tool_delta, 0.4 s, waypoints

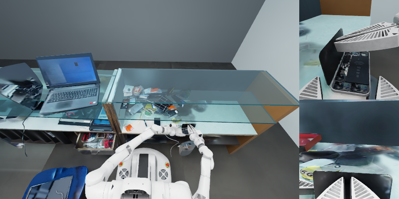R 405 1105 647, -15 28 95, 99 0 16, 10. L 342 1148 621, 90 40 19, 20 0 -98, 97. Camera 1569, 0 74 68, 100 0 0

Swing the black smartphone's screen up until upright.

R500500500500500500501 L500500500500500500501
